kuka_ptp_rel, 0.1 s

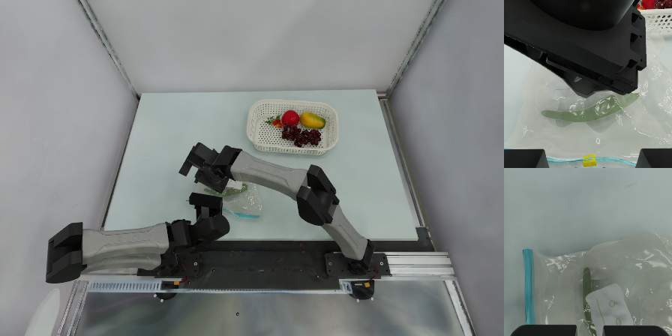R joints 63 130 119 -53 2 -6, 241 144 99, 24 38 -90, 92 -38 8, 0. L joints -73 50 19 -22 -50 -44, 161 156 65, 85 -14 -51, -18 -98 -2, 24. Camera -177 1 955, 50 3 -87, 0 -100 -3

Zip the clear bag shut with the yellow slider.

R: PTP_REL {A1 -0.10, A2 0.16, A3 0.31, A4 -0.32, A5 -0.27, A6 0.01}
L: PTP_REL {A1 -0.06, A2 0.04, A3 -0.03, A4 0.03, A5 -0.03, A6 -0.07}
